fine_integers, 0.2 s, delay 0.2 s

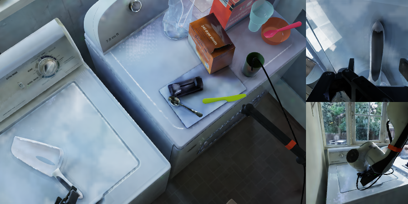R 503 134 61, 47 -56 -68, 18 82 -54, 70. Camera 216 -5 1295, 25 -24 -94, -68 -73 0
50347,13360,6115,370,24795,-8125,7014

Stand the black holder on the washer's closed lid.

47962,10839,11368,2421,24780,-8075,6978
